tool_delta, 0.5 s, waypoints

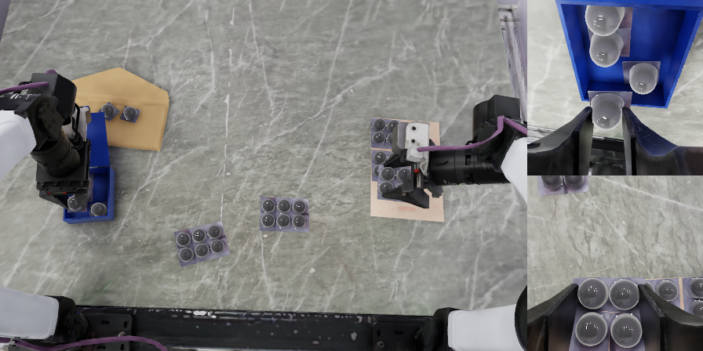R 226 735 249, -80 59 13, 12 -5 99, 50. L -327 769 221, -12 99 -3, 99 12 8, 23. Camera 833, 1 94 33, 100 -1 0

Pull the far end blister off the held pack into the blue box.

R480487501507512503495 L499495501501501499493
